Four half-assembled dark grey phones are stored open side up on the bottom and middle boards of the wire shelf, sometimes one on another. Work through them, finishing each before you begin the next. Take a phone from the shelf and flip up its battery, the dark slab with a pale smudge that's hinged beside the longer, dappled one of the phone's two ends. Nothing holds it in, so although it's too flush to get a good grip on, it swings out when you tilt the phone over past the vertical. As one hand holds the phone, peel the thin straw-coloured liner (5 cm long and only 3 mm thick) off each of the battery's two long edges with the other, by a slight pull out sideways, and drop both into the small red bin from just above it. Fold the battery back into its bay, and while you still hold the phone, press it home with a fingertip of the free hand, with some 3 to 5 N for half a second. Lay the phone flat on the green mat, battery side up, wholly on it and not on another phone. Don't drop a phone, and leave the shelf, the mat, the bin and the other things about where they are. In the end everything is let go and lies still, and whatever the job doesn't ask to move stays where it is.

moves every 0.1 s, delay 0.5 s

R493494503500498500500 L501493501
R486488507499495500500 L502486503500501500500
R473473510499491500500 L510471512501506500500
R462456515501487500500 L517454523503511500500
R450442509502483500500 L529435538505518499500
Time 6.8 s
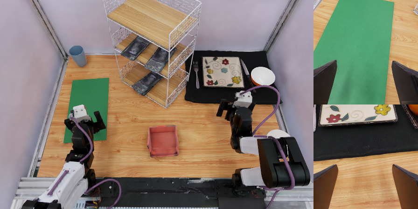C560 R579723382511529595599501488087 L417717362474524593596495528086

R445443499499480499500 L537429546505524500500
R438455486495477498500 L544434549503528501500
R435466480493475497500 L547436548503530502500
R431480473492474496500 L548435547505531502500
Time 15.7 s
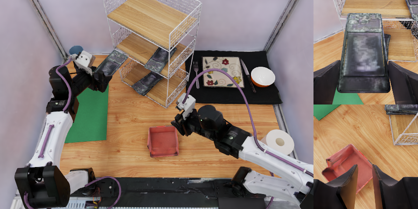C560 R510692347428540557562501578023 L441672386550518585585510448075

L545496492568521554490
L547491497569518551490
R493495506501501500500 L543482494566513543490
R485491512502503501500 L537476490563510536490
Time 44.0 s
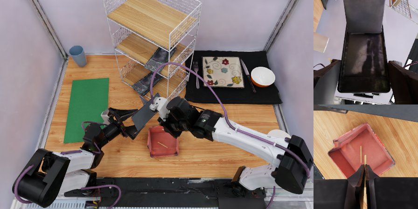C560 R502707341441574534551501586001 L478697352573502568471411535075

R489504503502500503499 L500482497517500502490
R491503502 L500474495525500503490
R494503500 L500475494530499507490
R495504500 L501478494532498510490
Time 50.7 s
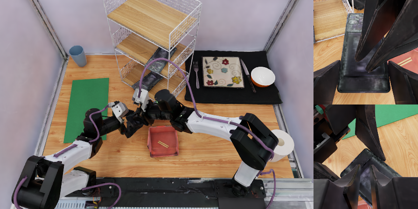C560 R469704357410537524526502596015 L474710358583518553554498416075

hold
R500509500499501499484
R500516500499501499484
R500518500499501499491
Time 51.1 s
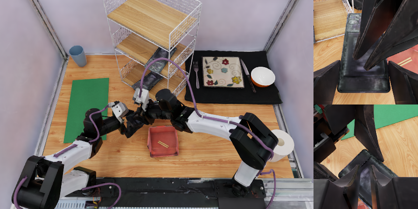C560 R469704357410536523525501597015 L474710358583518553554498416075

R500516500
R499509501
R500509501
R500511501
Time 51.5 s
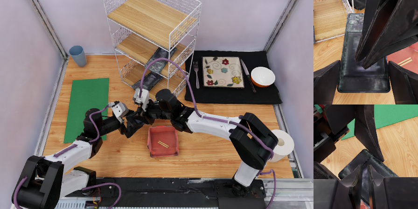C560 R469705357410536523525501597004 L474710358583518553554498416075

R500514500 L501498500
R501515500 L502498499
R502516499498501498500 L502498499
R503515499497501497500 L502497499
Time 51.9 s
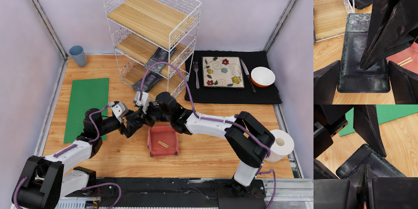C560 R469709357410536523525501597000 L473710358582519553555497416075

R503515498497501497500 L502498499
R503515498497501496500 L502498499
R503515498497501496500 L502497499
R503515498496501496500 L502498499
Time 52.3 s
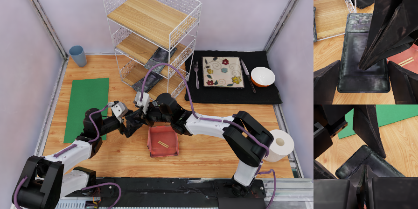C560 R469709357409534523525500597000 L473711358582519554556497417075

R503515498496501496500 L502498499
R503514498497501496500 L502497499
R503514498497501496500 L502497499
R503512498497501496500 L502495500
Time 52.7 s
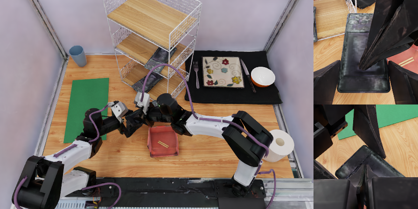C560 R469709358408532523524499597000 L473711358582519554556497417075

R504512498497501496500 L502495500503501499490
R503511498497501496500 L502495500503501499490
R504512498497501496500 L502495500
R503511498497501496500 L502495500
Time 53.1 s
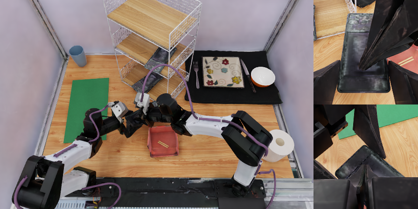C560 R468710357408533523524500597000 L473711358582520554556497417075

R504511499497501496500 L502495500
R504511499497501496500 L502495500
R504511499497501496500 L501496500
R503511498497501496500 L501496500
R503511498497501496500 L501496500
R504511498497501496500 L501496500
R504505499497501496500 L501496500
R504500499497501496500 L501496500
R504489498497501496500 L501496500
R504478498497501496500 L501496500
R518470494498505497500 L501496500
R532463489499509498500 L500498501
R550462484500514499500 L498501502
R562464481500519500500 L492508506496494502490
R567465481500522501500 L483514517493488504490
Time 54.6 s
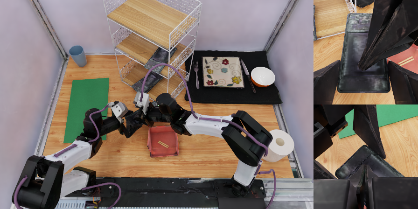C560 R468710357409534522524501597000 L473711358582519554556497417075

R567463484501523502500 L477516525491485504490
R559461487502521504500 L466518539490479505490
R552460490504519505500 L459519549489475505490
R541463494504516506500 L448522556488471505490
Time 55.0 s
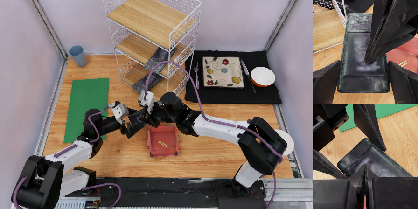C560 R478705354413540528531501595000 L476706356587512548548502412075

R534468496504514506500 L440524559487468504490
R523472498503511506500 L432526556487467503490
R515474500504508507500 L427526552487467503490
R507474502504506508500 L423526547488467502490
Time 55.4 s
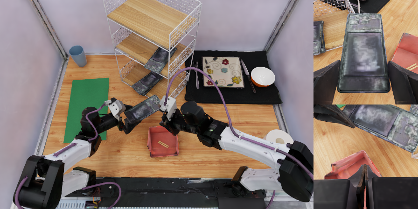C560 R499701347422545543548500588000 L471705363581512557557503418075

R502473503505504509500 L422525543488467502490
R499471504506502509500 L420527538488468501490
R497469504506502510500 L419528534488468501490
R497469504507501510500 L416529527488468500490
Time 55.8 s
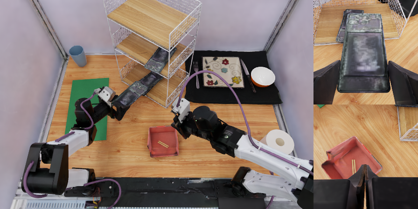C560 R509698345428547552558499581000 L454708380562517577578501437075

R496468504507501510500 L414530522489468500490
R496469504507501510500 L419530514489471500490
R496475505506501508500 L424530509490473500490
R495482505504501506500 L439533504490478499490
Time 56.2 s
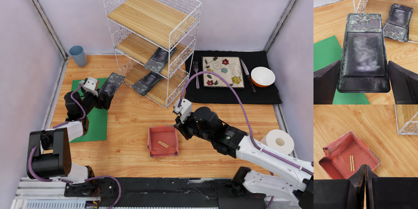C560 R511700345431550553560499580000 L431710393536521591593500463075

R496489504502500503500 L451536501491482499490
R497493503 L467538499492487498490
R498495502 L478539497493490498490
R498497501 L486532497494493498490
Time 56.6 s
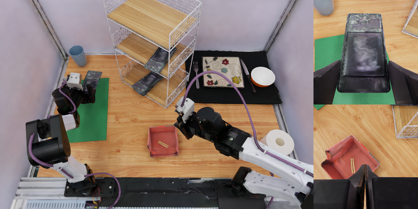C560 R511695345429544555561500579000 L407715399510526596599500490075

L490526496495494499490
R499502499 L492522495495495499490
R500502499 L492520494494495498490
L493522492493495498490
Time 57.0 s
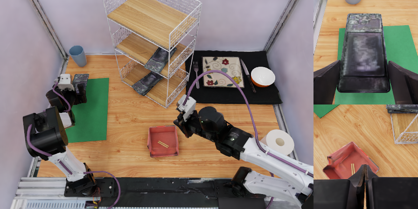C560 R510692346428540556562500579000 L394722400496529596600500504075

L494524491492495497490
L494524491492495497490
L494525491491495497490
L495524491491496497490
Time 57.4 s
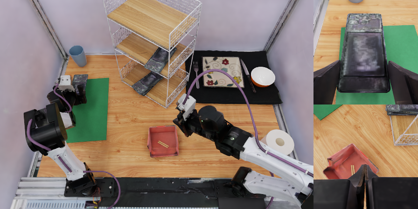C560 R510692346428540556562500579000 L393723402495527596600501505075

L496519491493497498490
L498514493494498498490
L500509495496499498490
L502507496497500499490
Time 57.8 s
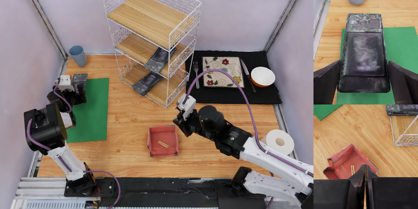C560 R510691346428540556562500579000 L392724402494527596600501506075

L503504497
L502502498
hold
L501498501
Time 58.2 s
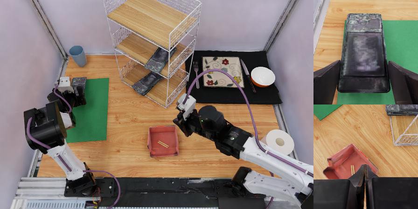C560 R510691346428540557562500579000 L391728400491532594600500509075

L501498501
L501498501
L500498501
L500498501
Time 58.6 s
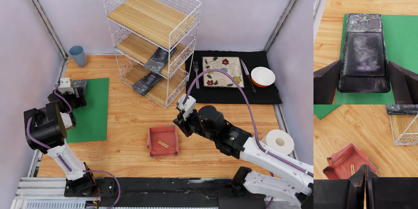C560 R510692346428540556562500579000 L391730399491534594600499510075

L501498501
L500498501
L500498501
L501498501
L500502502
L499507503
L498512503
L499515502
L499513502
L499509500
L500511499
L500513498
L500515497
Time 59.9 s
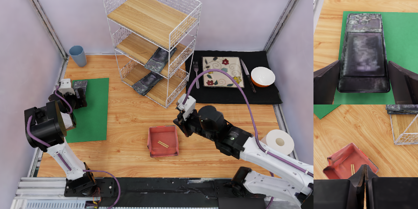C560 R510692346428541556562500579000 L391732399491535593600499510075

L500514497
L501515496
L501516495497501499490
L501516495497501499490
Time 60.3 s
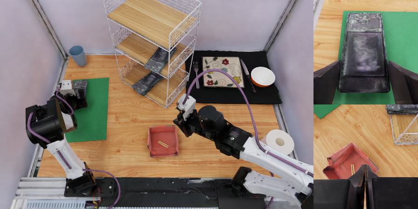C560 R510692346428541556562500579000 L391733400491532594600499510075

L501515495496501498490
L501514495496501498490
L501514494495500498490
L501514494495501498490
